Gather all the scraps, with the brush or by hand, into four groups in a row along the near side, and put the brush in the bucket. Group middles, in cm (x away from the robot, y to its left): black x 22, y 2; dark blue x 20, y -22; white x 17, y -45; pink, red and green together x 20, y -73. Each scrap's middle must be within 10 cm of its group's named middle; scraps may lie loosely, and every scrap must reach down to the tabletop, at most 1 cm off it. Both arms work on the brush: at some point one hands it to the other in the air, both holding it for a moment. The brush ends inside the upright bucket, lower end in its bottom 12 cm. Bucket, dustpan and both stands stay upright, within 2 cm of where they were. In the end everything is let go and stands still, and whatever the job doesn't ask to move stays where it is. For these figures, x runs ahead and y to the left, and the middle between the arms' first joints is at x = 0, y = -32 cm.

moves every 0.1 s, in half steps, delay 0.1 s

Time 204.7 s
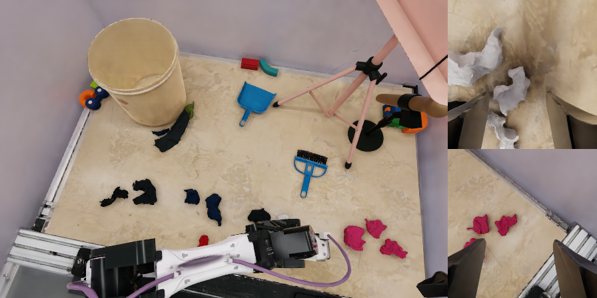C572 R612628219577545544549500413073 L539685240547588500501499400061

hold
hold
hold
L500472502
L502446502
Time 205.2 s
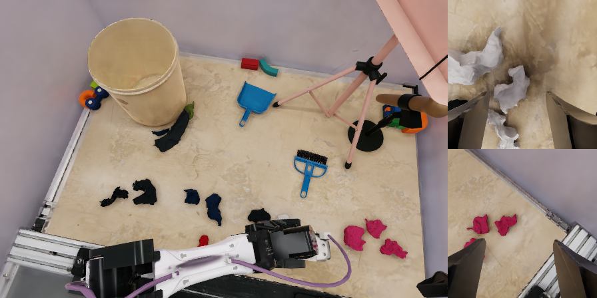C572 R612628219577545544549500413073 L539684240547588500501499400061

L501422504500498502500
L503408507502496502500
L486420523502492508500
L464442537501488514500
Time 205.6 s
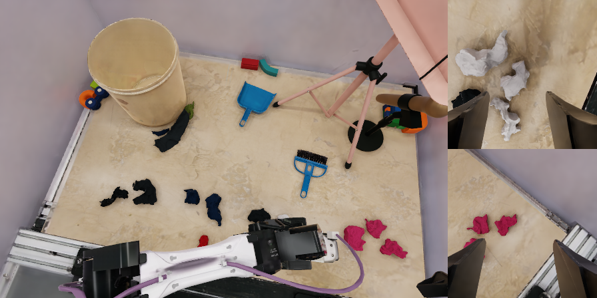C572 R612628219577545544549500413073 L540674241548588501501500400061

L441482556498486523500
L435510567499484525500
L440524569498484523500
L457522551499490516500
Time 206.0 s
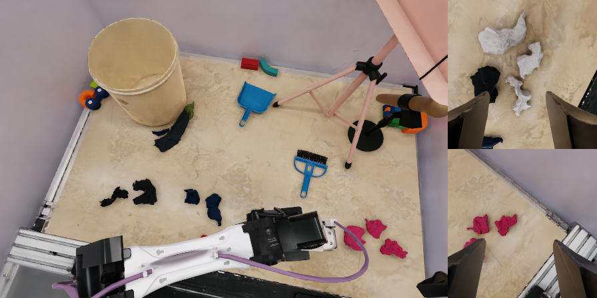C572 R612628219577545544549500413073 L534669247541591503508500400061

L464522535498494513495
L469524528500496512495
L470526526500498510495
L470528526500498512500
